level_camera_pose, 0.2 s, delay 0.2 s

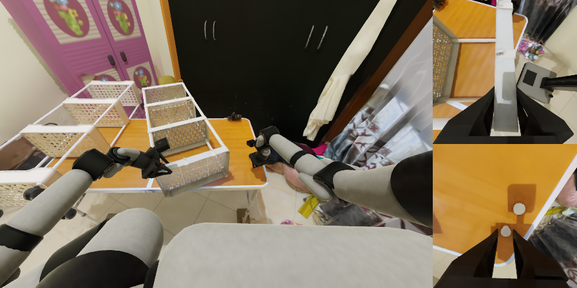R 214 633 478, -4 99 11, 92 0 39, 27. L -189 469 341, 59 77 25, 39 0 -92, 35. Base. Camera 657, 0 70 71, 100 0 0
R554658369496599511592500539027 L453617335559577525539500408035 B500500500

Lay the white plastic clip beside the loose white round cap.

R552645370487595529592500539028 L453617335559577525539500408022
